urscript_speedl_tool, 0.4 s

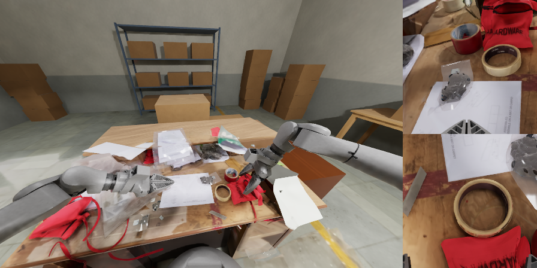R 219 534 382, -38 93 3, 8 0 100, 97. L -148 506 363, 71 58 40, 31 25 -92, 0. Base. Camera 679, 0 52 85, 100 0 0

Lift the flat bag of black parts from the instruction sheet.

speedl(in_tool([0.000, 0.000, 0.000, 0.00, 0.00, 0.00]), a=5) # right
rq_move(50) # right
speedl(in_tool([-0.006, 0.070, -0.003, -0.15, -0.03, 0.11]), a=5) # left
rq_move(255) # left
set_base([0.000, 0.000, 0.000])
